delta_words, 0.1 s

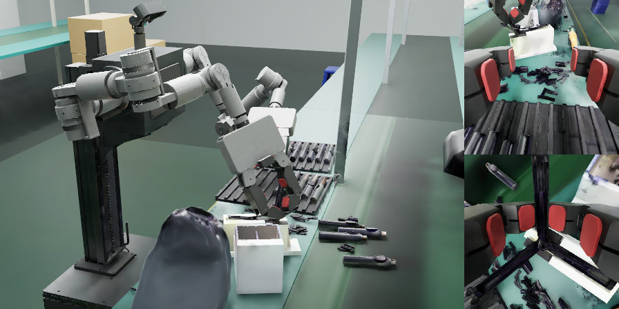R 152 714 1440, 41 88 -23, -81 24 -54, 3. L 95 683 1775, -23 41 -88, -96 8 28, 106. Camera 852, 0 34 94, 100 0 0

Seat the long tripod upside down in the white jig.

R right 2 down 2 near 1 tipnear 1 close 3 L right 0
